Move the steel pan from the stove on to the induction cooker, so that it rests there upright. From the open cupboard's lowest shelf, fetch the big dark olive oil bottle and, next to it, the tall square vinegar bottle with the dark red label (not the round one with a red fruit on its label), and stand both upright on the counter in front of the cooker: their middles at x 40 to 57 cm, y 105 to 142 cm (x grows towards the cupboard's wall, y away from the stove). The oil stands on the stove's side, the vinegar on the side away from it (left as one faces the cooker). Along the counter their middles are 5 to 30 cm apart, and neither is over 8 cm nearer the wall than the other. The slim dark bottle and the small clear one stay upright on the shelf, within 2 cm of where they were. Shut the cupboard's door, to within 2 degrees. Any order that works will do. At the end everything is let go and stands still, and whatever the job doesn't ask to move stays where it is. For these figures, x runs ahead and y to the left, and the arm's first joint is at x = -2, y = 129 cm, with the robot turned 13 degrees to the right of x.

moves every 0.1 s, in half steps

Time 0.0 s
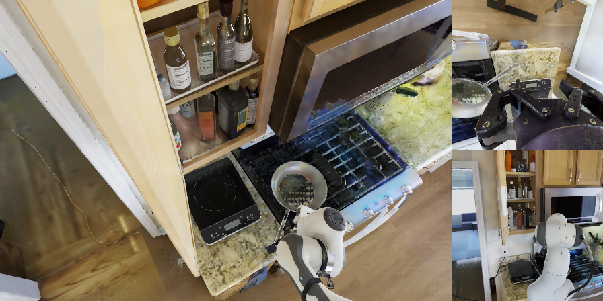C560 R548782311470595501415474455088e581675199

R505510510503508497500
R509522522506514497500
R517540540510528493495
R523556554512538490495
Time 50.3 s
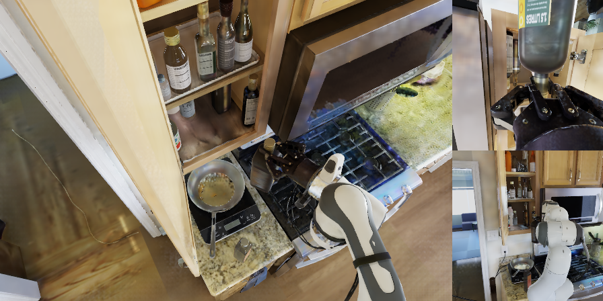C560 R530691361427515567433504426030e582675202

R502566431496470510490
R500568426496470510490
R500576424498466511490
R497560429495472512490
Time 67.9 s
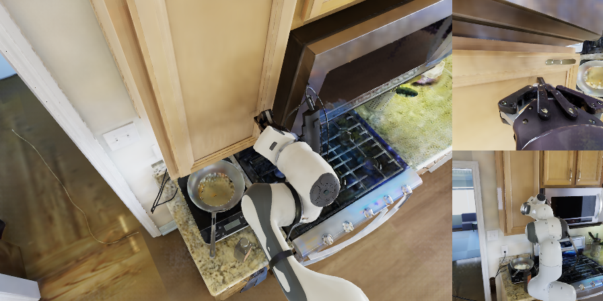C560 R524680380471546584519588458000e566676215

R495510520495504509500
R499508516496504507500
R500508511495504506500
R500508508495504506500
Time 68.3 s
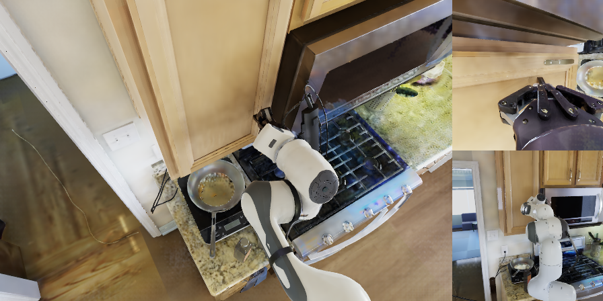C560 R523680381470546584519589458000e566676217

R499510507495504506500
R500510506495502506500
R502508504
R501504501
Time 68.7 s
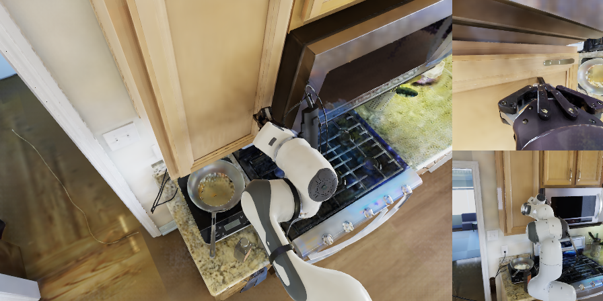C560 R523681382470547583516588456000e566676218

hold
R498500496
R498500496
R498500496
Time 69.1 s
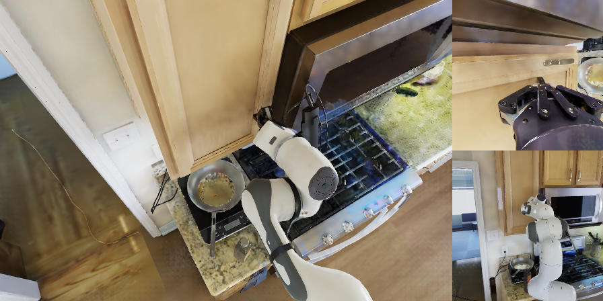C560 R523681382470547583516588455000e567676218

hold
hold
hold
R506488481500500500526
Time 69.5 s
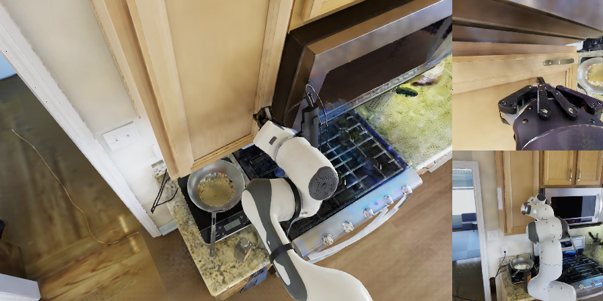C560 R523681382470548583516588455002e567676218

R511476467500500500526
R520458443500500500540
R530446421501500499540
R531448420503500497540
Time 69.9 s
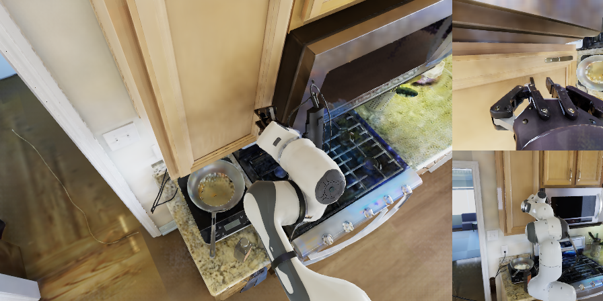C560 R524676378470547583514588455032e566676214

R533460424501500496540
R525484444501500496540
R519502465501498496536
R513512480501498496526
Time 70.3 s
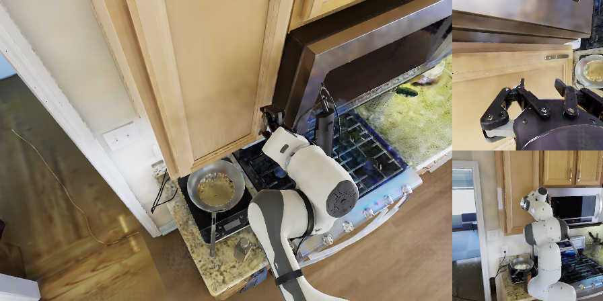C560 R527669370470547583514588455075e565675206

R511516488500498497517
R511512491500498497508
R510508490
R508506491
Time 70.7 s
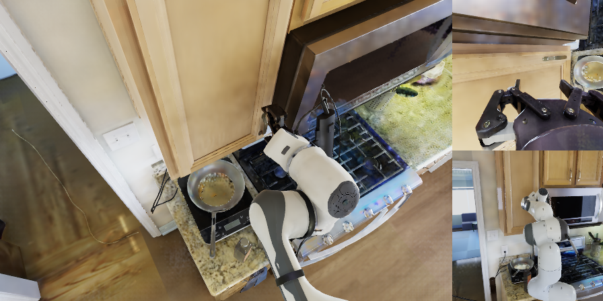C560 R528671370470547583515588455087e565675206

R504502490
R501500493
hold
hold
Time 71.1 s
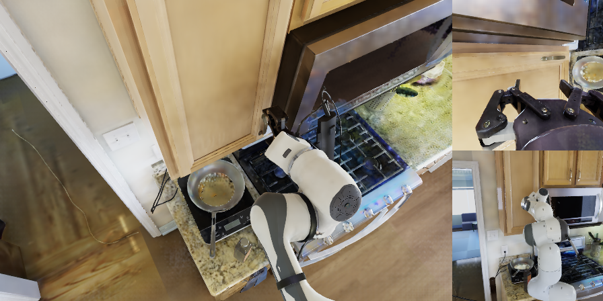C560 R528671368470547583516588455087e565675204

hold
R499500504
R499500504
R499500504
R499500504
R499500504
R499500504
R499498504
R499498504
R499498504
R499498504
R499498504
R499498504
R499498504
R499498504
hold
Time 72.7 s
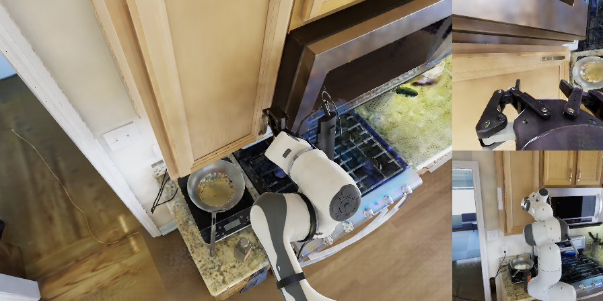C560 R528671369470547583516588455087e565675204

hold
hold
hold
hold
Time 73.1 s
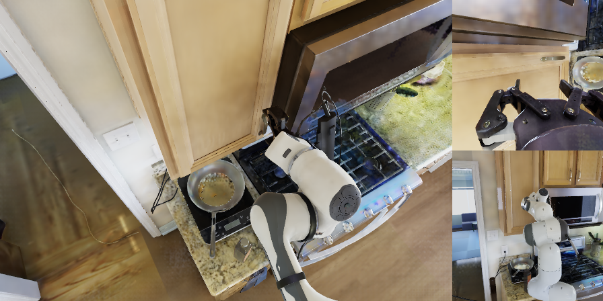C560 R528671369470547583516588455087e565675204

done
